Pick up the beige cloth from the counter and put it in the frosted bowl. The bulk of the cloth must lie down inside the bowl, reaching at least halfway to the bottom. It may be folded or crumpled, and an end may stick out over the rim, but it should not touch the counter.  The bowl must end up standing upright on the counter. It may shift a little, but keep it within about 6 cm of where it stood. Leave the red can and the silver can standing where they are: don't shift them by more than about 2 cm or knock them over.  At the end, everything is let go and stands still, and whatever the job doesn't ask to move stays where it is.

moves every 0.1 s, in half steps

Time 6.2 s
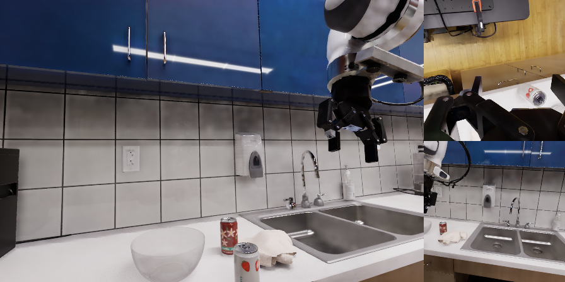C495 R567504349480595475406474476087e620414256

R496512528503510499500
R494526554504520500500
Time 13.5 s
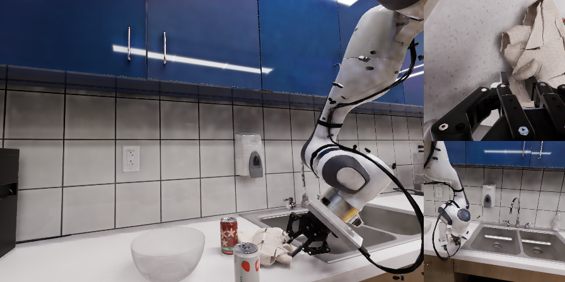C495 R554571411440573532436432535026e598428331

R503502499503498499474
R503502499500500500474
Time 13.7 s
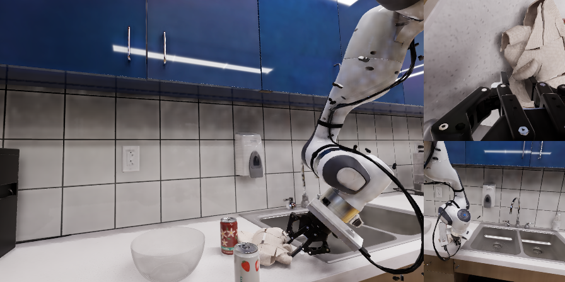C495 R554571412440573532436432535025e598428331

R503502499
hold
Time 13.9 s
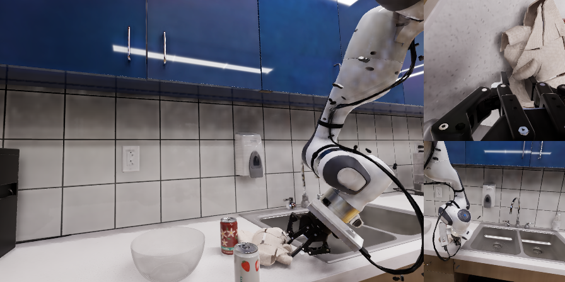C495 R554571412440573532436432535025e598428331

hold
hold
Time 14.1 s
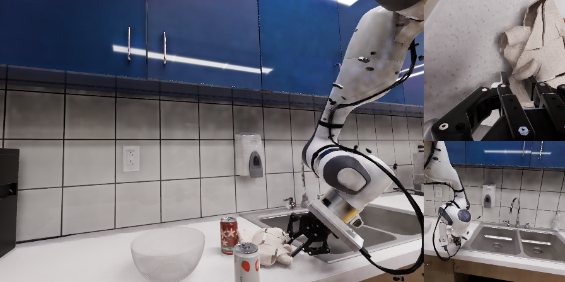C495 R555571412440573532436432535025e598428331

hold
hold
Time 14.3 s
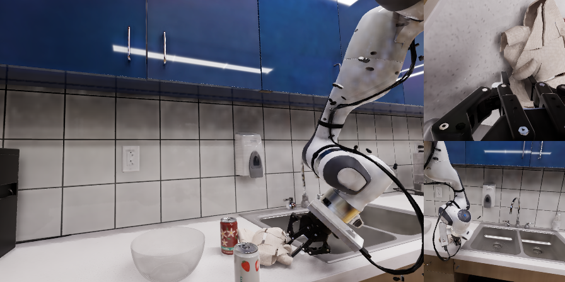C495 R555571412440573532436432535024e598428331

hold
hold
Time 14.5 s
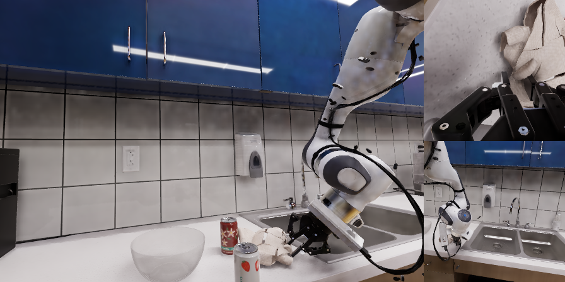C495 R555572412440573532436432535024e598428331

hold
hold
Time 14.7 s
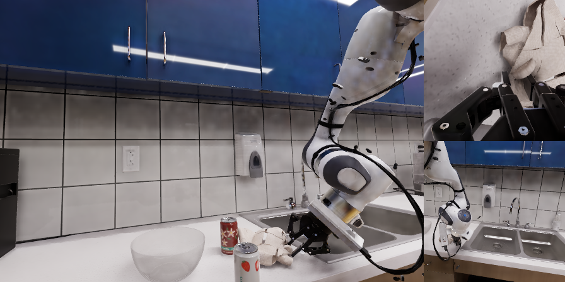C495 R555571412440573532436432535022e598428331

hold
hold
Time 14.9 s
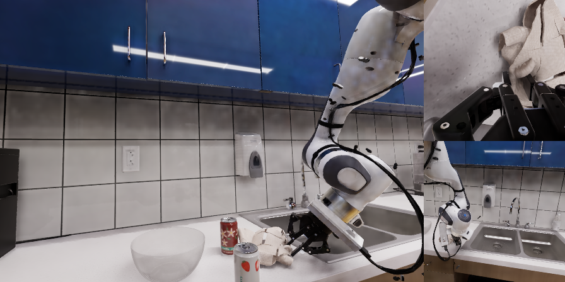C495 R555571412440573532436432535022e598428331

hold
R499502497
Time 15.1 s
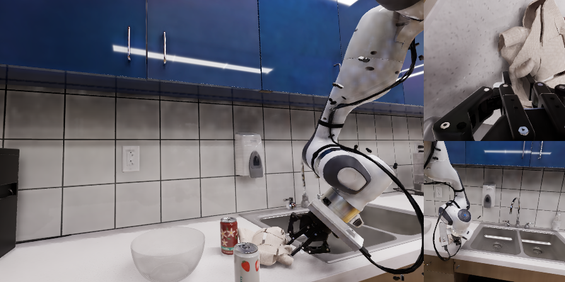C495 R555571412440573533436432535021e598428331

R500504496
R499504495
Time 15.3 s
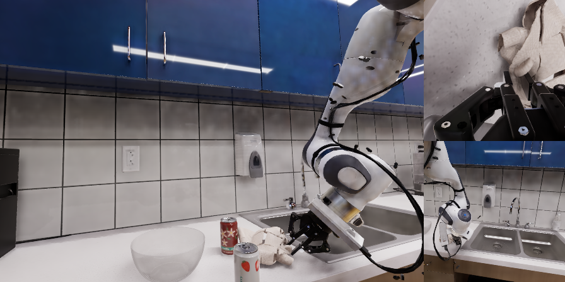C495 R555571412440573533436431535018e598427331

R499506495498500499481
R499506495498500499481
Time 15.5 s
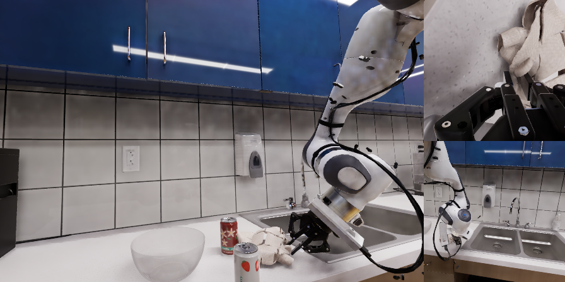C495 R555571412440573533436431535018e598427331

R499506495498500499482
R499506495
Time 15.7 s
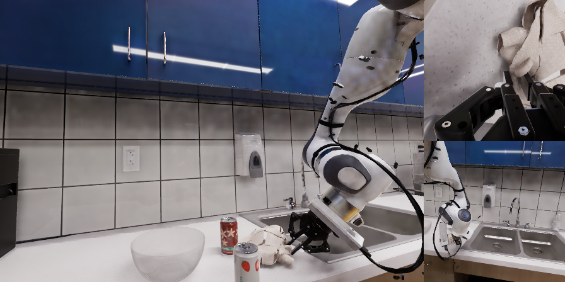C495 R555571412440573533436431535018e598427331

R499506495
R499506495
R499506495
R497506494
R497506494
R499506495
R499506495
R499506495
R506480494
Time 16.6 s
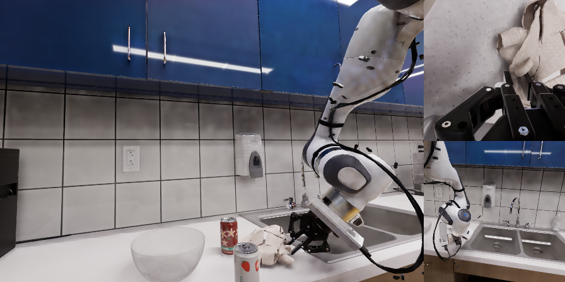C495 R555571412440573533436431535017e598427331

R513452494
R523408492
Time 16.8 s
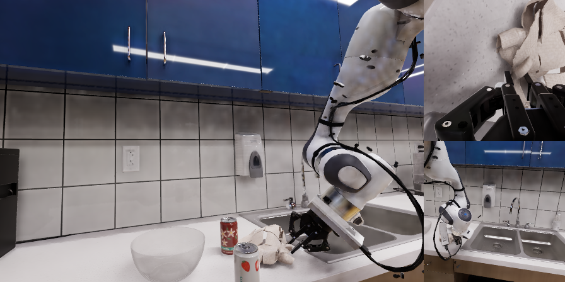C495 R556569413440573533436432534016e598427330

R532368488498500499483
R527336485496500495485
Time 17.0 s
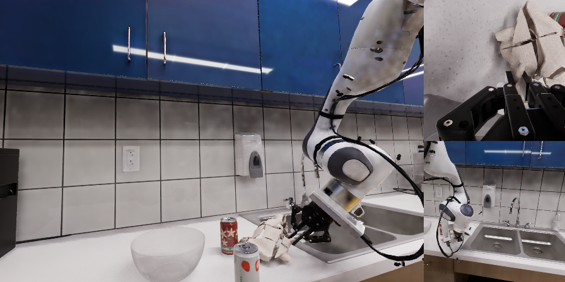C495 R558563414441574532435433534013e599423325

R519318479493500492486
R509358473494502494486
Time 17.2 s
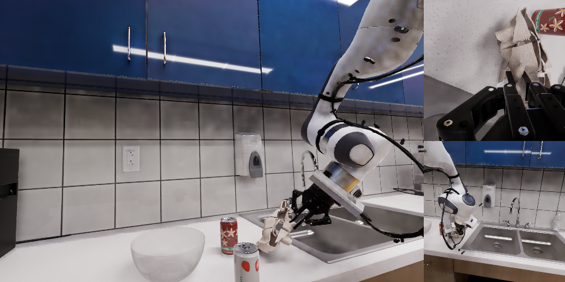C495 R560551415442575531433434535013e600418317

R500362468493502492486
R497366466491502488490
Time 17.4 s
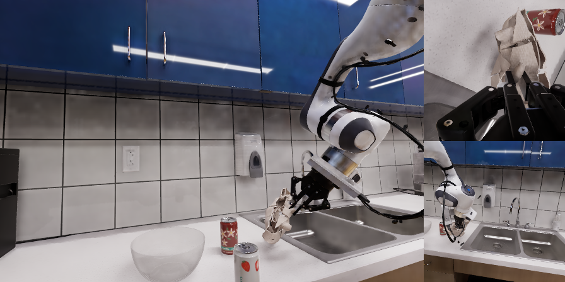C495 R559542414443577531432436535013e601415310

R498400471491502488490
R498428476495502493490
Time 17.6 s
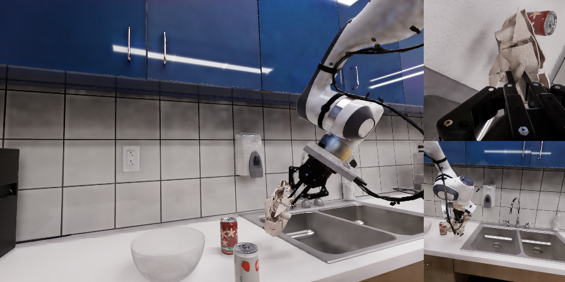C495 R559534414446579530430438536013e601413304

R501464475
R507486476
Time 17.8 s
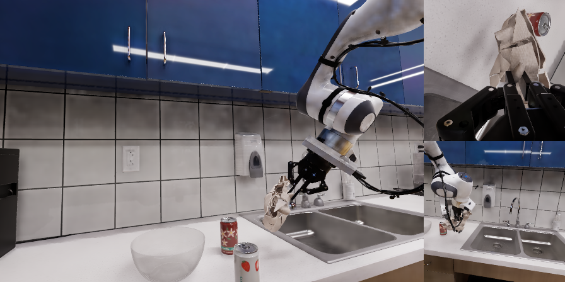C495 R559532413446579530430438537013e601412301

R506494481
R504492484
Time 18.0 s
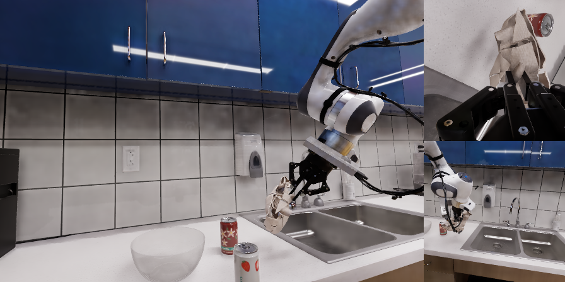C495 R559533412447579529430439537013e601412301

R500488488
R499488490
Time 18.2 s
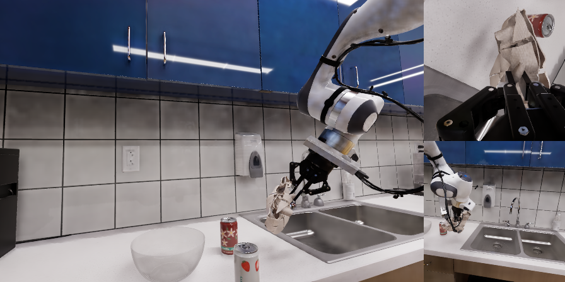C495 R559532412447580529430440538013e601412300

R497490494
R498494496
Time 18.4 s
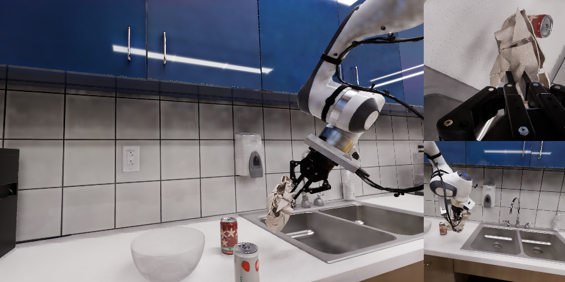C495 R559531411447580529430440538013e602411299

hold
hold
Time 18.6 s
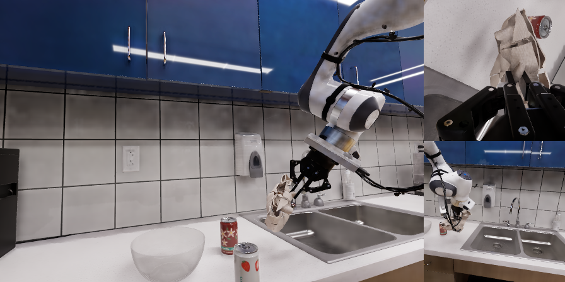C495 R559531411447580529430440538013e602411299

R499504502
R499504502
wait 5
R501502503
R501502503
R501502503
R501502503
R500500504
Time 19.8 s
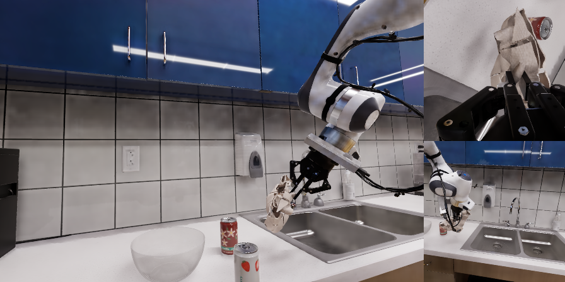C495 R559531410447580528430440538012e602411299

R500500504
R500498504
R501498505
R481458501498500496490
R461418496496500491490
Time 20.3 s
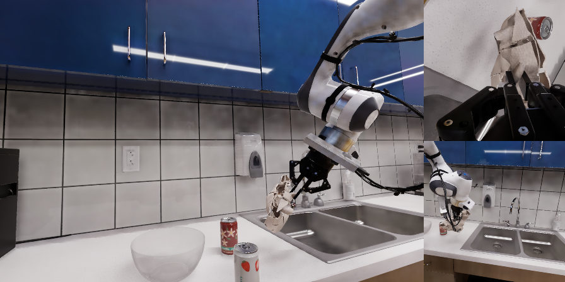C495 R559530411448581528429441538012e602411298

R426394485494502487490
R399382472494502487490
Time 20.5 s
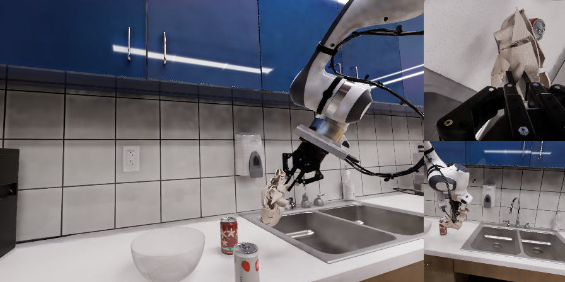C495 R553523411451583526426444539012e601411295

R392404464493502489490
R397428462493502489490
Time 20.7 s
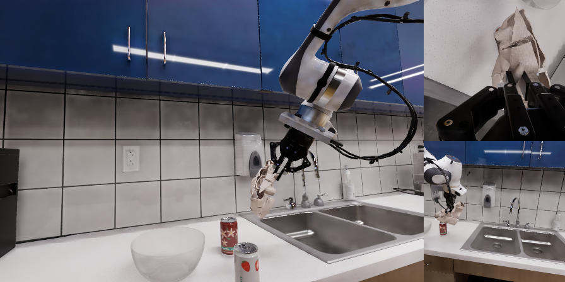C495 R545515409454585525425447539012e600410291

R407450465492502491490
R439470477492502493490
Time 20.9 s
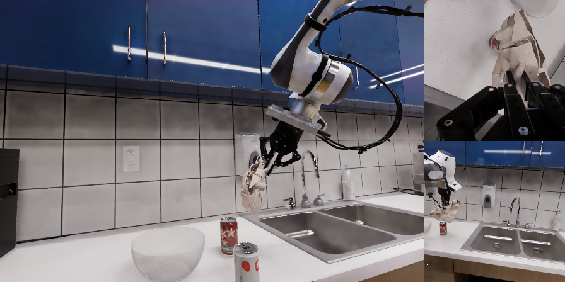C495 R538512407456587524423450540012e600410289

R437478480494502494490
R431480479493502492490
